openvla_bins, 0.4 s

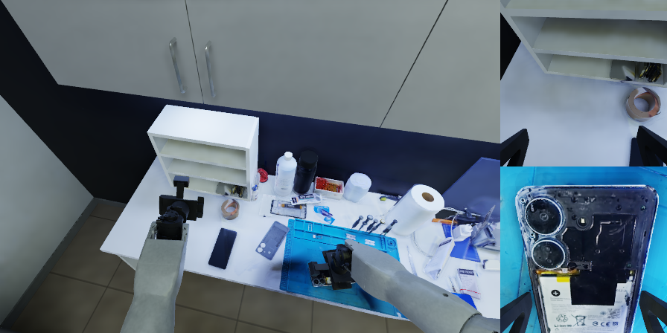R 313 409 942, 0 63 77, -8 -77 63, 89. L -220 111 837, -7 -23 97, 99 9 9, 89. Base. Camera 1002, 0 -64 -77

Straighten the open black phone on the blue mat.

128 127 128 128 128 127 189 128 128 128 128 128 128 252 128 128 128
